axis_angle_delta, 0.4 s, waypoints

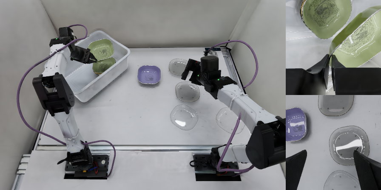R 384 -211 182, 80 6 -59, -14 -95 -29, 83. L 516 309 171, 50 -18 -85, 77 -34 53, 6. Camera -124 22 856, 51 2 -86, 0 -100 -2

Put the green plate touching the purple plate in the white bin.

right rotation: -0.09 -0.99 -0.09 0.1
left position: 1.1 1.4 -6.7; rotation: 0.35 0.86 -0.38 8.1; gripper: 0.0
